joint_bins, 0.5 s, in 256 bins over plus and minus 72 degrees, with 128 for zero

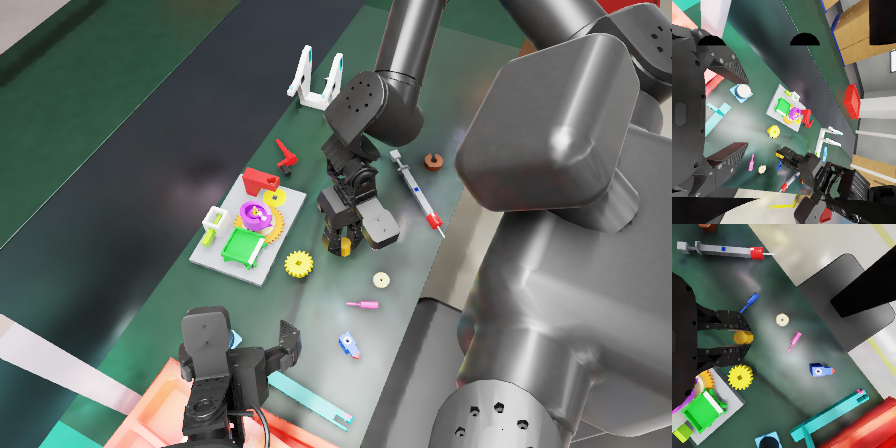R joints -108 -35 130 -133 -16 35 51, 300 -84 71, -1 0 -100, 56 83 0, 25. L joints -76 100 -87 -145 73 34 -10, 336 176 191, 40 -57 -71, -82 -57 0, 108. Camera 101 321 886, 25 -46 -85, -88 -47 0

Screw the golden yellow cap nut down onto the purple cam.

123 131 130 151 139 87 137 0 128 128 128 128 128 128 128 254
